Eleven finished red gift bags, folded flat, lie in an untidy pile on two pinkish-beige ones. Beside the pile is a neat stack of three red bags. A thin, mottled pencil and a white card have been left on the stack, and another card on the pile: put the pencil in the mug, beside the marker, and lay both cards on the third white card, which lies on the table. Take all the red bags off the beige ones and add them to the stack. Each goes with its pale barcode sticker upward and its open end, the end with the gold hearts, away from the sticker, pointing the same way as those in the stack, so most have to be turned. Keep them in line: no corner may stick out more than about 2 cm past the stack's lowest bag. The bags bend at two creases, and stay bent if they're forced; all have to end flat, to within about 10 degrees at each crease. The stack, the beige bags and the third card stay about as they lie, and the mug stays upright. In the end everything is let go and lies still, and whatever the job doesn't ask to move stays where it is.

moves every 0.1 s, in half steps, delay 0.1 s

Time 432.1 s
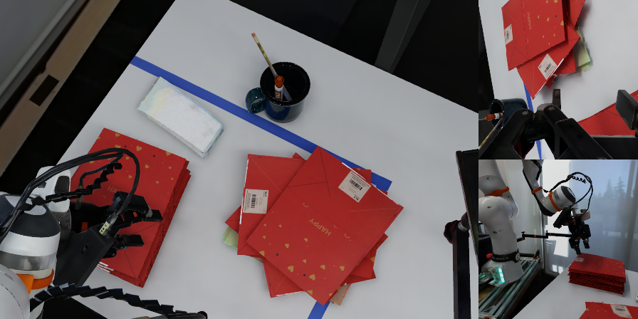C566 R463767335571568517444570456061e445640242

R597522526512538506500
R595522526512538506500
R596524524512538506500
R598524524512538506500
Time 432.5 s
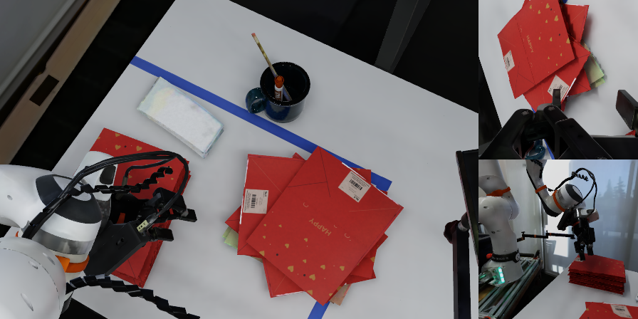C566 R476768337570571507433568470061e447640246

R598524522510536506500
R600526520510538506500
R604528520510538506500
R600528518510538504500
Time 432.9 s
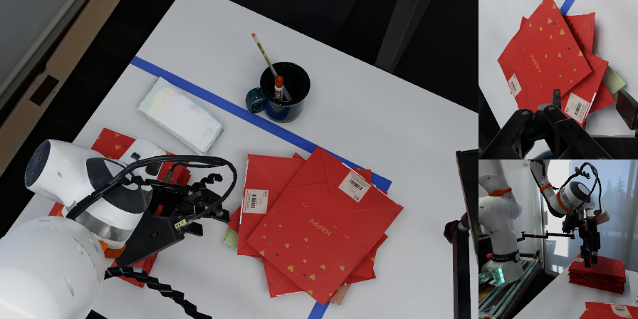C566 R490770338567575498426566486061e450640251

R602530516510538504500
R602532514508540506500
R598532512508540506500
R600534508508542506500
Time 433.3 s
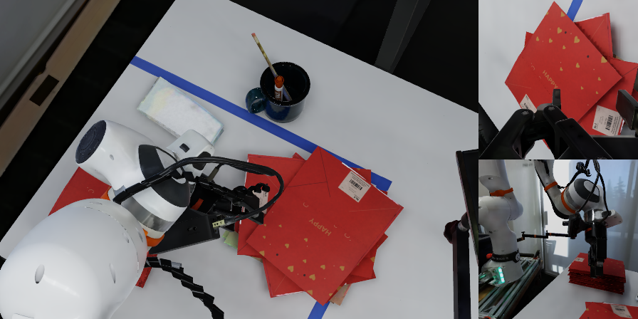C566 R504772339563577491422563502061e454641257

R600536506508542508500
R596538504508540508500
R598538502506542508500
R600540500506542508500
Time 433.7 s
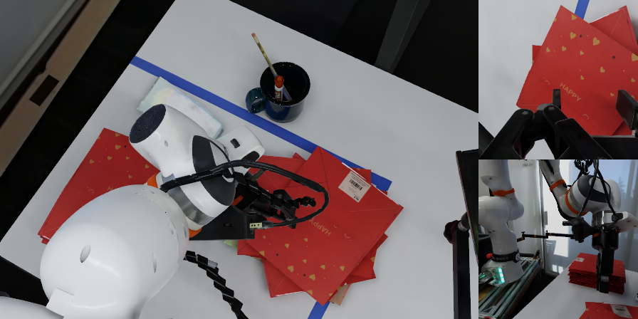C566 R518774339556581483421559519061e459642263

R598540500504540508500
R600542496504540508500
R602544492504538508500
R598544490504536508500
